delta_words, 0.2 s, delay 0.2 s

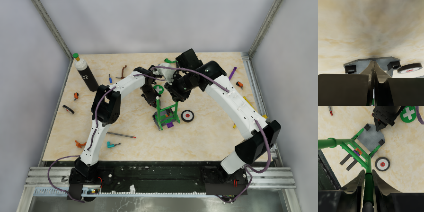R 38 689 431, -54 81 23, 39 0 92, 12. L -37 931 508, 26 96 -14, 85 -15 51, 0. Camera 946, -3 87 49, 100 4 0

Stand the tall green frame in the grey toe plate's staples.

R left 1 down 12 away 2 tipaway 0 close 12 L left 5 down 4 away 1 tipleft 2
